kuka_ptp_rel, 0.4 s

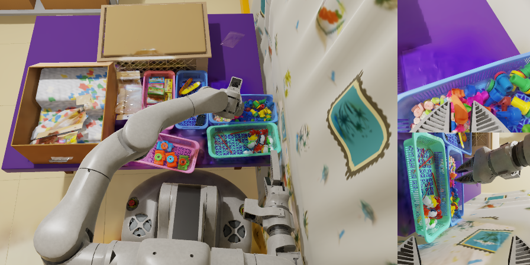R joints -141 17 15 -162 -82 20 22, 352 -266 187, 93 -1 -37, 37 1 93, 119. L joints -14 -10 113 -44 -140 27 42, 661 -151 43, 49 -13 -86, -25 -97 0, 26. Camera -40 -36 1231, 43 1 -90, 6 -100 2

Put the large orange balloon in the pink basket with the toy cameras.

R: GRIP(119.0)
L: PTP_REL {A1 0.49, A2 -0.19, A3 0.22, A4 0.30, A5 0.30, A6 -0.24, A7 -0.26}
L: GRIP(28.0)
